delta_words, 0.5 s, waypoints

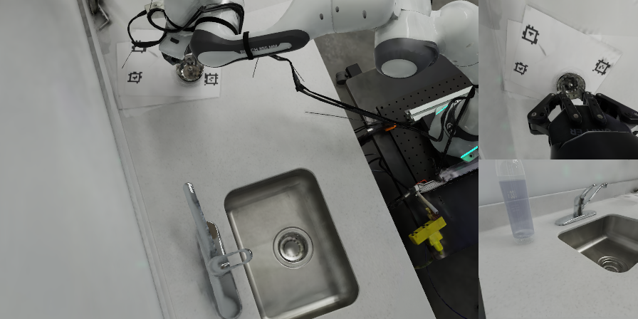R -147 1132 632, -8 100 2, 92 6 38, 36. Camera 1193, 0 96 29, 100 0 0

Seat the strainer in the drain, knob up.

R right 2 down 35 tipaway 0 close 1
